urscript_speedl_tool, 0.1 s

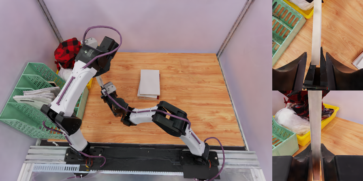R -190 764 503, -52 -15 84, 85 -3 53, 12. L -195 622 507, -42 68 61, 84 3 55, 31. Camera 939, -1 85 53, 100 1 0

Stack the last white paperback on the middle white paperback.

speedl(in_tool([0.004, 0.000, 0.001, 0.00, 0.00, 0.00]), a=5) # right
rq_move(255) # right
speedl(in_tool([0.009, -0.006, -0.106, -0.07, 0.22, -0.01]), a=5) # left
rq_move(166) # left
